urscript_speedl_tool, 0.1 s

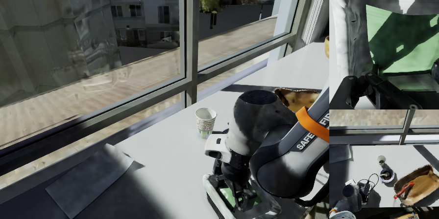R 148 582 381, -9 100 -1, 39 3 -92, 78. Camera 649, -3 56 83, 100 6 0

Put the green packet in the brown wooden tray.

speedl(in_tool([0.004, -0.001, -0.083, 0.01, 0.05, -0.03]), a=5)
rq_move(82)
